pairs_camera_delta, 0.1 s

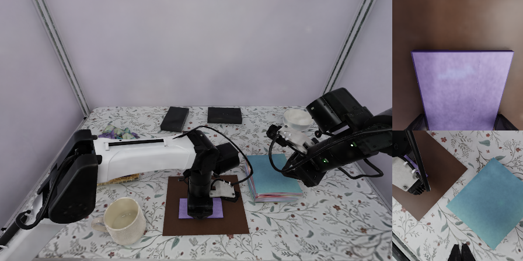R 224 102 502, -33 45 83, 71 -46 53, 0. L 10 227 606, 0 76 64, 2 64 -76, 64. Camera 578, -1 -77 -64

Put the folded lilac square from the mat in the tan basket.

R: position x=+0 y=+0 z=+0 | L: position x=-8 y=-40 z=-25 rotation rx=+1.8 ry=+1.9 rz=-3.0 grip=-1
